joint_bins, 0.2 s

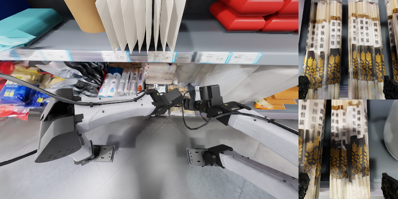R joints 15 69 35 -22 8 12, 293 -258 255, 57 0 -82, 0 -100 0, 86. L joints -61 113 84 -40 -32 -55, 294 -39 273, 61 -1 -79, -1 -100 1, 85. Camera 36 5 740, 50 2 -87, 3 -100 0

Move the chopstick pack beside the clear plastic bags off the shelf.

128 128 128 128 128 128 230 127 137 138 125 129 125 231
